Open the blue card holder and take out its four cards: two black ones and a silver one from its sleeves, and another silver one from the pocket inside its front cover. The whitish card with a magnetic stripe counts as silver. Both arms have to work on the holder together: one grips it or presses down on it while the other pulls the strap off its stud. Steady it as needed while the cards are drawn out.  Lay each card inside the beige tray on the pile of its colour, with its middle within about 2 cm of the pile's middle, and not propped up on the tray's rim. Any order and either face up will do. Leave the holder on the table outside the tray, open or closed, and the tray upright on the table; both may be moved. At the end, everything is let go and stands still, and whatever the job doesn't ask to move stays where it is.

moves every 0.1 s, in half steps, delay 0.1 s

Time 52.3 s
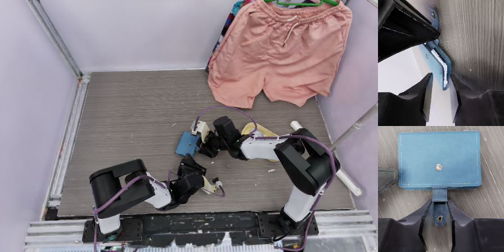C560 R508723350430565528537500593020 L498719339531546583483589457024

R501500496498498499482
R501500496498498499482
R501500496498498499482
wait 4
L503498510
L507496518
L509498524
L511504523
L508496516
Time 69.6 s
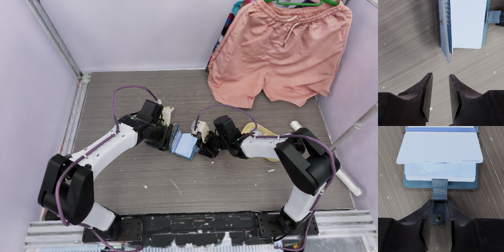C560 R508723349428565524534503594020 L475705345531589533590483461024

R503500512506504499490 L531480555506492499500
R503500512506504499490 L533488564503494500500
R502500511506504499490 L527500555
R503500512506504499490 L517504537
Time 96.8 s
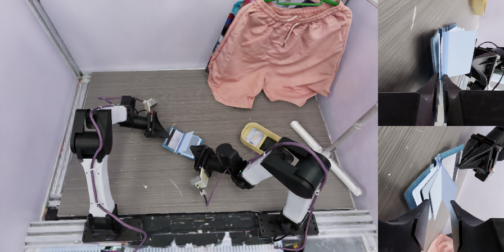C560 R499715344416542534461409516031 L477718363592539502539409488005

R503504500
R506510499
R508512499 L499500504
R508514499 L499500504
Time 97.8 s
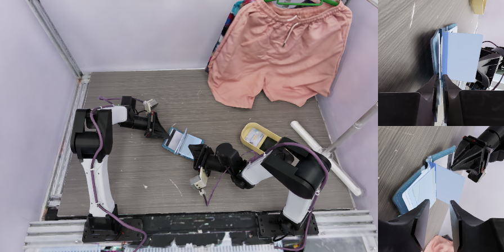C560 R498713344414539533464408514031 L477718362592539502538408489005

R508524499 L499500504
R510526500 L499500504
R506520502 L499500504
R500512503 L499500504
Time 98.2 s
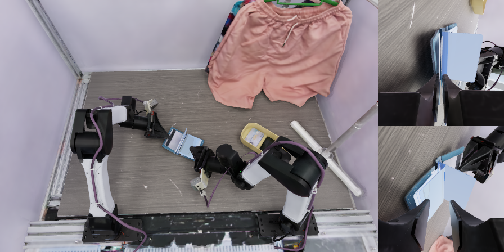C560 R499717343415542533461409516031 L477718362592539502538408489005

R498510503 L499500504
R496510502 L499500504
R496504502 L499500504
L498500503
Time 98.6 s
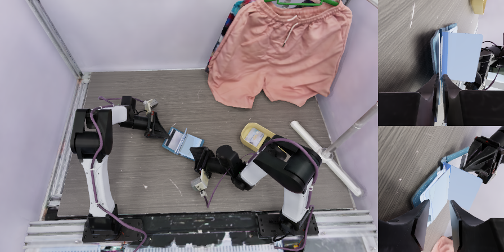C560 R499719343415542533461409515031 L477718362592538502538408488005

hold
hold
hold
hold
hold
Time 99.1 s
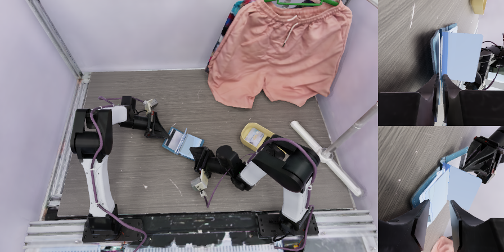C560 R499719343415541533462409515031 L477719363592538502538408488005

hold
hold
R496502502
R493502502
R489502505
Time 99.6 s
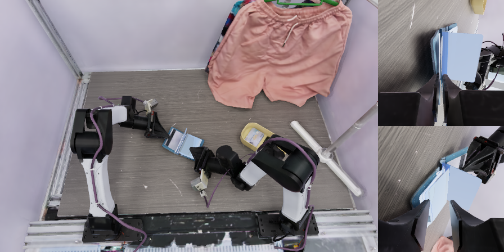C560 R499719343415540533462409514031 L477719363592538502538409488005

R485500507
R484500508
R484500508
R484500508
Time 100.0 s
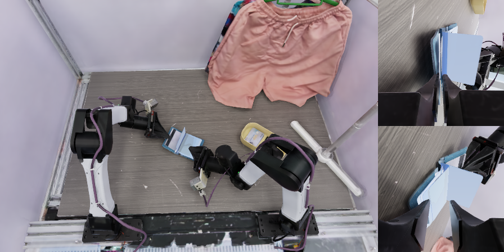C560 R498719344415540533463408514031 L477719363592538502538409487005

R485500507
R484500505
R482498504
R484498505
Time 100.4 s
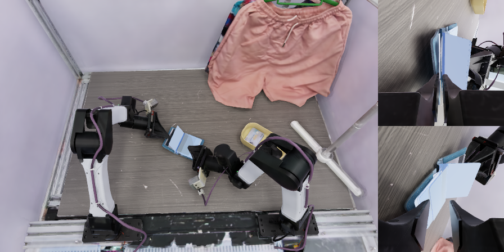C560 R497719345415540533463408514031 L477719363592538502538409487005

R485498504
R485498504
R485498504
R485498504
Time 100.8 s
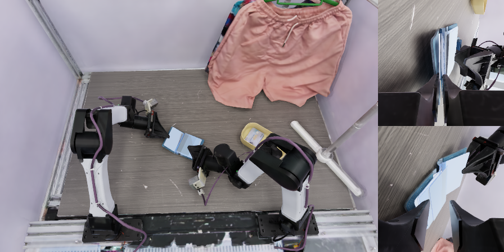C560 R497719345415540533462408514031 L477719363592539502538409486005

R485498504
R486498502
R489498502
R489498502
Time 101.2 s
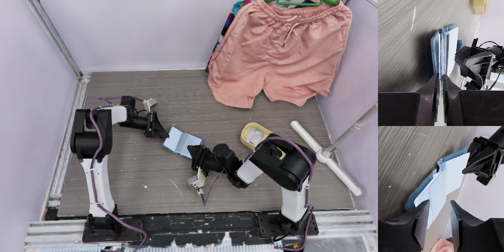C560 R497719345415541534462409514031 L476719363592539503539409486005

R492496501 L502498497
R493496500 L504498495
R493496500 L504498495
R493496500 L504498495
R493496500 L504498495
R493496500 L502498497
R493496500 L504498498
R493496500 L504498498
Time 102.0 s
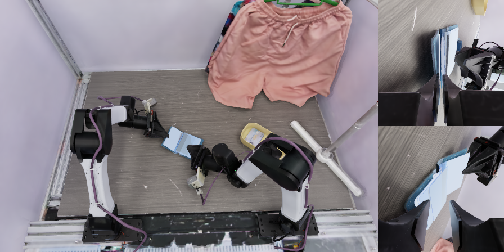C560 R496719346415541534461409515031 L476719364592539503539409486005

R493496500 L502500497
R493496500 L502500497
R493494500 L502500497
R494490501 L502500497
R493488502
R493484502 L502500497
R492480504
R490476503 L502500497
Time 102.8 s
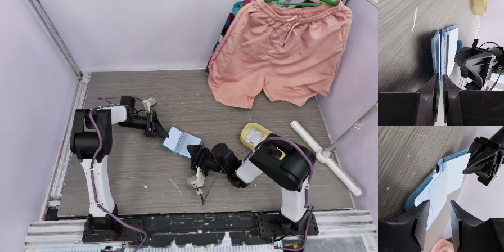C560 R496719346416542534461409515031 L476719364592539503539409486005

R489474505
R486468505
R482462507 L502500497
R479456509502498507500
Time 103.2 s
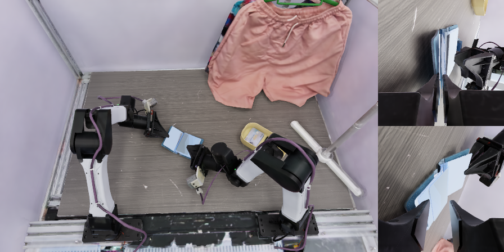C560 R496719346416544533460410516031 L476719364592539503539409486005

R479456509504498508500
R480456507506498509500
R480456507507498510500
R480456507507498510500
